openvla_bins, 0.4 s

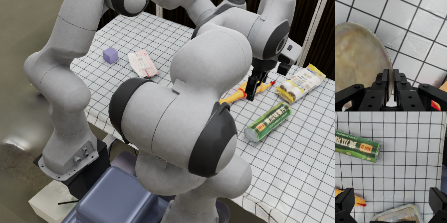R 271 -69 1082, 2 65 76, -54 65 -54, 85. L 237 -181 1482, 0 64 77, 98 15 -13, 5. Camera 1085, 0 -65 -76

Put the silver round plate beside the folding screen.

128 128 128 128 128 128 255 128 114 112 128 129 129 0
